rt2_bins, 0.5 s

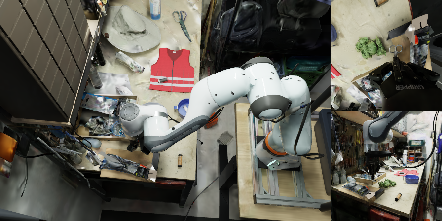R 640 70 79, 0 -2 -100, 43 90 -2, 8. Camera 475 493 1265, 4 -46 -89, -100 -9 0

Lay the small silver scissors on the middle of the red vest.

0 117 78 129 128 128 128 255
